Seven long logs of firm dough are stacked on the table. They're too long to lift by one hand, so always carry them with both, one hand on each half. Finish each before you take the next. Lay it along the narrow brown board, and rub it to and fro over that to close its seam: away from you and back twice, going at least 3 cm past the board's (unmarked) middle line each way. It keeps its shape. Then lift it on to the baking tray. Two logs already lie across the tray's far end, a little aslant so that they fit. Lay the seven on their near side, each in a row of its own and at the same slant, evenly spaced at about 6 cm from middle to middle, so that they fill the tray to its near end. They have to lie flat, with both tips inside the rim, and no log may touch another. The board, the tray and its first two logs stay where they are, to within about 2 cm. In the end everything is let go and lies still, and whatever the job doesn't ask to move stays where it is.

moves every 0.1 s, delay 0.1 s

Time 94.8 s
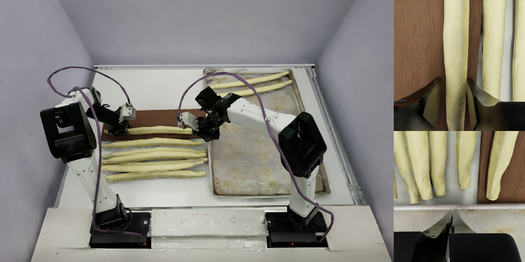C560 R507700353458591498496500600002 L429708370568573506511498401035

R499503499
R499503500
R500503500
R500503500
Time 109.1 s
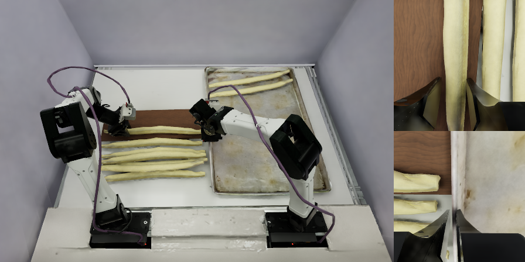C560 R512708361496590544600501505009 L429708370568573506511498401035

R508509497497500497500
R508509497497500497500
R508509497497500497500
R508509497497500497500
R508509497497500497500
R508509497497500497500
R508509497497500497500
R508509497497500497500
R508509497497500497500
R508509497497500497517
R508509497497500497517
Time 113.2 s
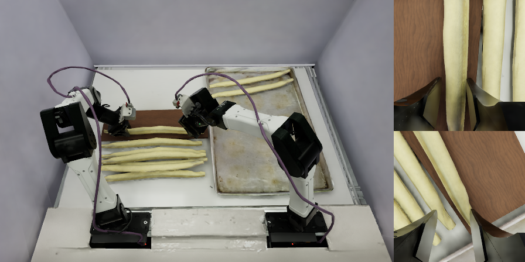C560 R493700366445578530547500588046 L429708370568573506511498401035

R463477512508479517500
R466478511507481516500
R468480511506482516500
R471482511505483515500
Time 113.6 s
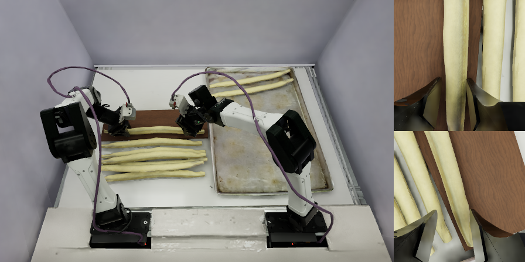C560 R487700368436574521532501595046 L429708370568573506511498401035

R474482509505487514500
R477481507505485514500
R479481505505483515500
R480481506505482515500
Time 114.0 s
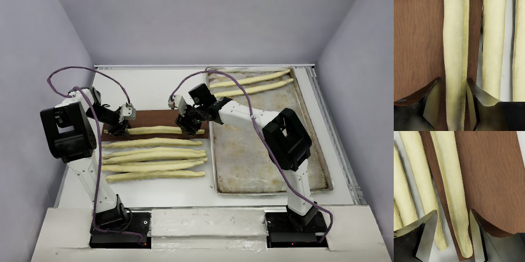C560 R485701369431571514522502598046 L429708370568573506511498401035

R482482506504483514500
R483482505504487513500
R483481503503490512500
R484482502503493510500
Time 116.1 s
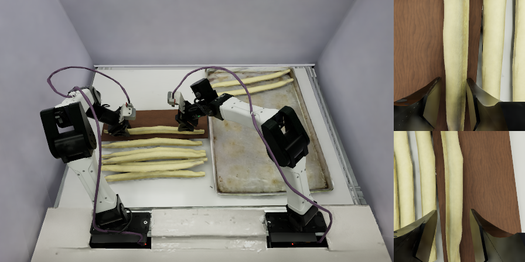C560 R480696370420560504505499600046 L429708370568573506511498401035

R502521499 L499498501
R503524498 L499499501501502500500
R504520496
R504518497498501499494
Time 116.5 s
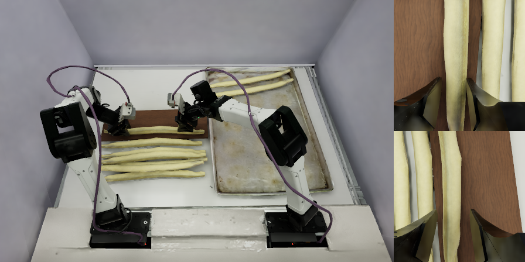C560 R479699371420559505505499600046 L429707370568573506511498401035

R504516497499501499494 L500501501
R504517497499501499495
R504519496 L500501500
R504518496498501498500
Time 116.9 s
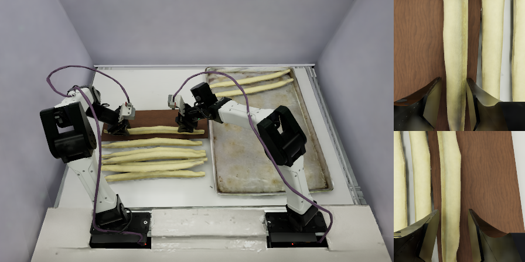C560 R479701371419559505505498600041 L429707370568573505509499400035

R504516496498501498494 L499502500
R504514496498501498494 L499502500
R504513496498501498495
R504512496498501498500
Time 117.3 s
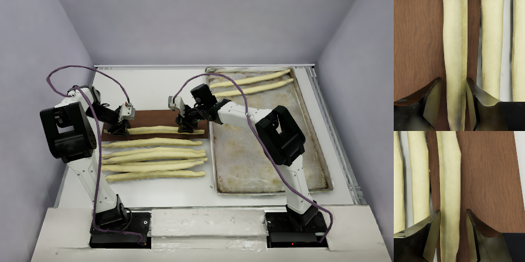C560 R479703371419559505505498600035 L429707370568573505509499400035

R504512495497501498500
R504512495497501498500
R505512495497501498500
R505512495498501498500
R504511495498501497500
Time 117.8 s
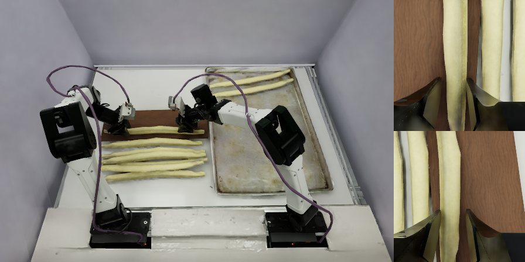C560 R479703371419558505505498600035 L429707370568573505509499400035

R504511496498501497500
R505511496498502496500
R505511497498502496500
R505511496498502496500
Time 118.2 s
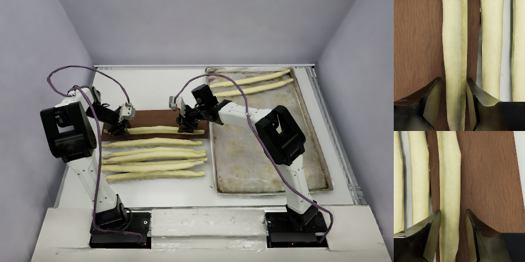C560 R479703371418557505504498600035 L429707370568573505509498400035

R506510497498502496500
R505510497498502496500
R506510497498502496500
R506510497498502496500
R506510497498502496500
R506510497498501496500
R506510496498501496507
R506510495498502496507
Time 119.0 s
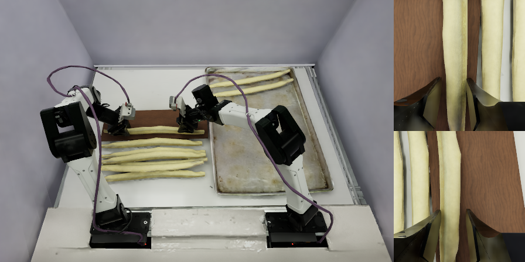C560 R479703371418557505504498600035 L429707370568573505509498400035

R505510494498501495506
R505509495497501496500
R506509495497501495500
R506508495497501495500
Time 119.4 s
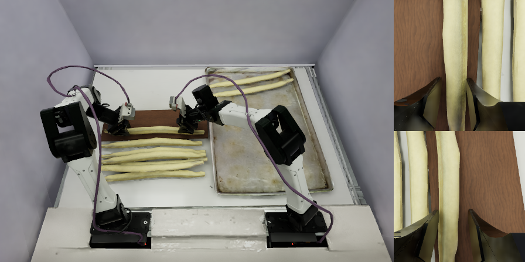C560 R479704372418557505505498600041 L429707370568573505509498400035

R506508495497501495500
R505508495497501496500
R505508495497501496500
R505507496498501496500
R505507496498501496500
R504506497498501497500
R496495500
R492490503503498505500
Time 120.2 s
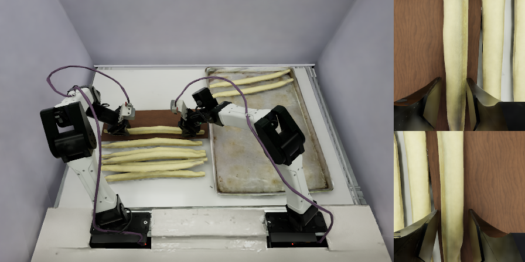C560 R483708370423563505508502600041 L429707370568573505509499400035

R492490503503498505500
R492486503503498505500
R492483503503498505500
R492482503503498505500
R492484503503498505500
R492486503503498505500
R492489503503498505500
R492491503503498505500
R492491503503498505500
R492491503503498505500
R492491503503498505500
R492491503503498505500
R492491503503498505500
R492491503503498504500
R492491503502498504500
R493491502502499504500
R493491503502499504500
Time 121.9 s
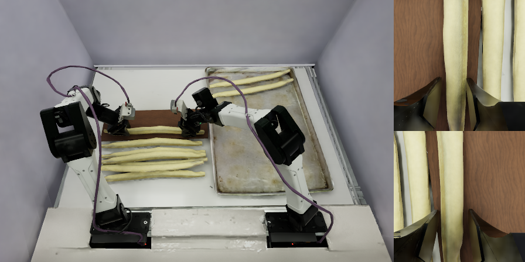C560 R483708370423563505508501600041 L429707370568573505509499400035

R493491502502499504500
R495493501501499503500
R496494499
R498496499
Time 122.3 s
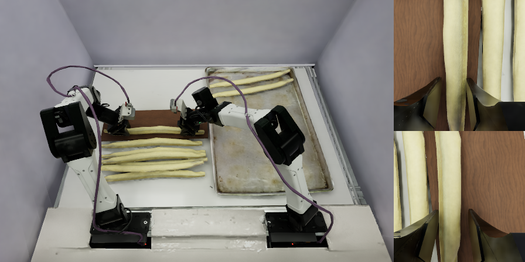C560 R482707371421561506507500600041 L429707370568573505509499400035

R499496499
R499497500
R500497500
R500497501
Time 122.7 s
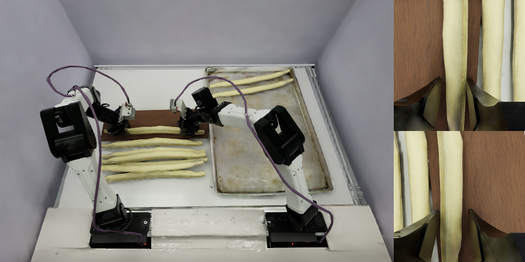C560 R481707370421560505506500600041 L429707370568573505509499400035

R500497501
R500497501
R500497501
R500497501
R500498501
R500498501
R500498501
R500498501500500500471 L500500500500501501478
R500498501500500500471 L500500500500501501478
R499491509501498500478 L499494506501499501484
R498483519503498500486 L498488512502498501487
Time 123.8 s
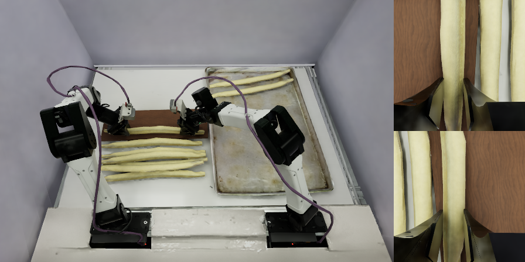C560 R481707369420560504506502600027 L429707369568573504509497400027

R497483534503498500486 L498488527502498501487
R496485545504498501486 L498488542503499501487
R497490551503499502490 L499491550
R501496549 L502497549501500499490
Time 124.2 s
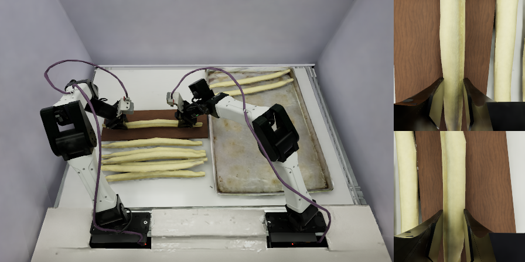C560 R478703378421561505504498600027 L426704377567574508511501401026

R504497544499499501490 L505499544
R504496530 L505498530
R505494520 L506497520
R505493512 L506497511
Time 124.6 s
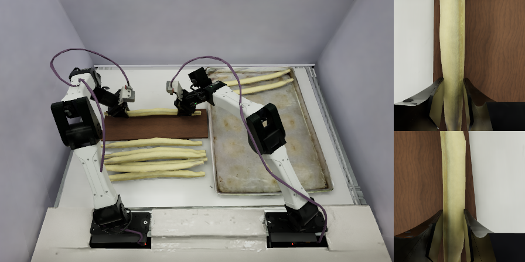C560 R478704392421562506504496600027 L426705391567574509511503401026

R504502509 L505501509
R503511508 L505506508
R504517505 L505510504
R504519505 L505510504
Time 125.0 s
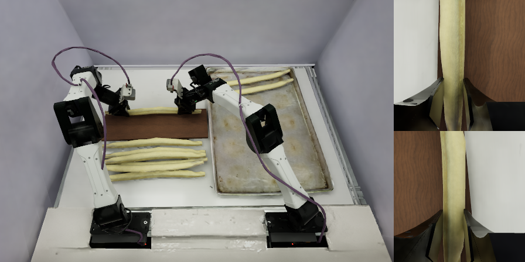C560 R478704393422562505504497600027 L426706392567574508511501401026

R503520505 L505510504
R504519504 L505509503
R504513502 L505505501
R504507500 L506500499
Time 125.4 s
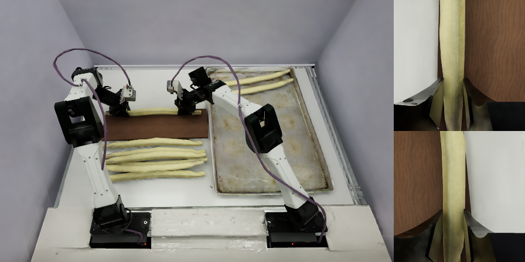C560 R478706394421562505504497600027 L426707393567574508511502401026

R505504498 L506499497
R505501497 L506498496
R504500496 L506498496
R505499497 L506498496
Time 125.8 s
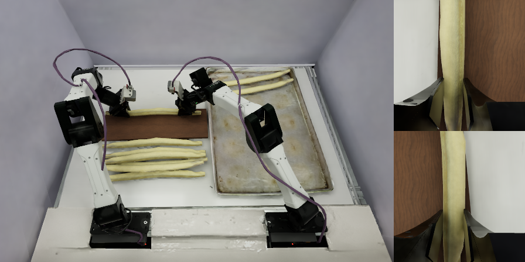C560 R478707394420560505504497600027 L426707393567574509511502401026

R506498497 L505498496
R507498498 L505498496
R506498498 L505498496
R506498498 L505498496
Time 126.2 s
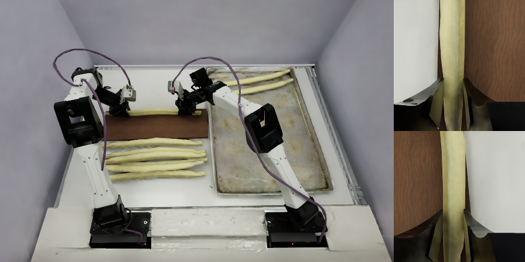C560 R478707394420560505504497600027 L426707393567574509511503401026

R505498497 L505498496
R504498496 L505498497
R504498496 L505498497
R504499496 L504498497
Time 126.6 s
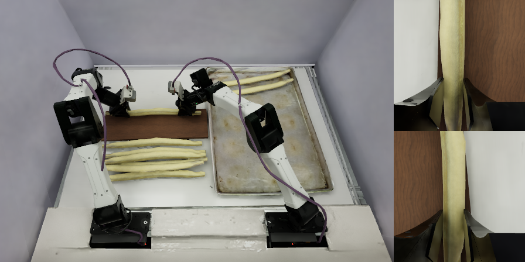C560 R478707394420560505504497600027 L426707393567574509511503401026

R504499497 L504498497
R503499497 L504499498
R502499499 L502498499
L501498501
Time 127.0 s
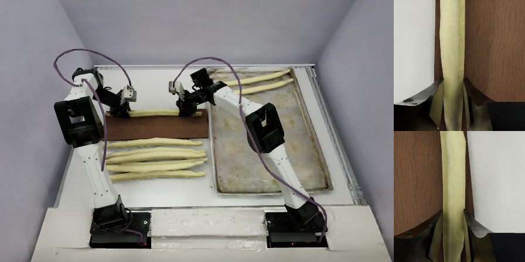C560 R479707393420560504504499600027 L427707391567574508511500401026

R499499502 L500498503
R498500504503500501490 L499498504
R497500505503500501490 L498499505
R497500505503500501490 L498499505
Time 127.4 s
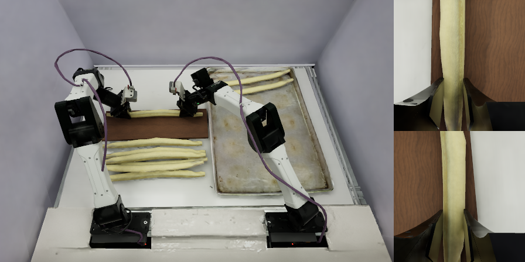C560 R480707392421561502504501600027 L427707391568573506511499401026

R497499505503500501490 L498498505
R497499505503500501490 L498499505
R497503505503500501490 L498501505
R498506505503500501490 L498503505
R498502495503500501490 L498498495
R499497484 L499492484
R499497471 L500493469501499500490
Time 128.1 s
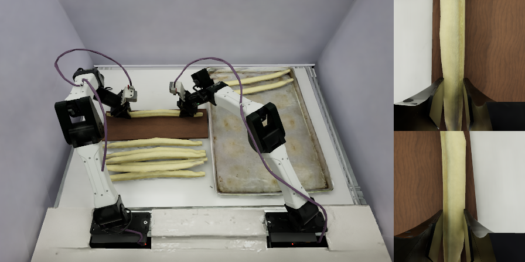C560 R480707392420560503504499600027 L428707391568573507511500401026

R501497460499500499490 L500493456
R499497454 L498493451498500501490
R496496455 L496492451
R495496459501501501490 L495492457
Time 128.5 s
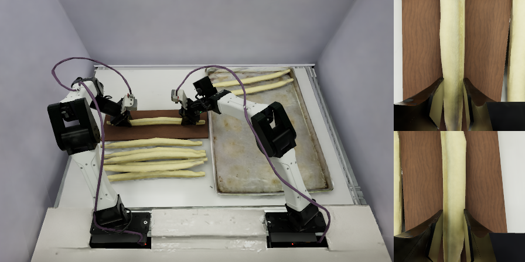C560 R482707379421561501503502600027 L430707378569572505511497401026

R493495473503501501490 L493491470502500503490
R493496482503501501490 L493492479502500503490
R493497489503501501490 L493494486502500503490
R494499491 L494498487501500503490
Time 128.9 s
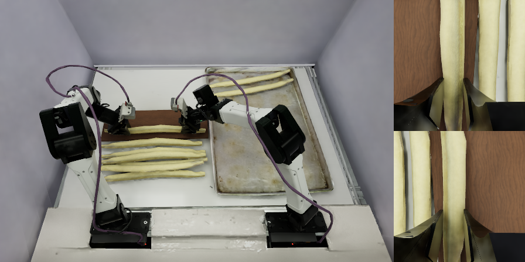C560 R482706370420560502503502600027 L430706369569572505510497401026

R494499492 L494499489
R494505496 L494502493501500503490
R494509498 L494506495501500503490
R494512498 L494509495
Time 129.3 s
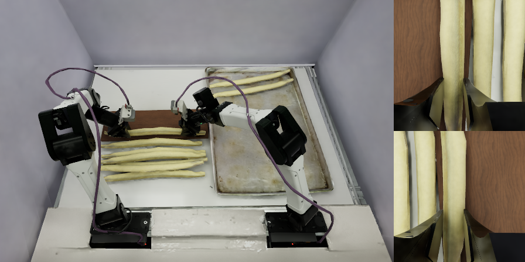C560 R482707368420560502503502600027 L430707367570572505510497401026

R494510499 L494507496
R494507501 L494505498
R494504503 L494503499
R494502504 L494502501
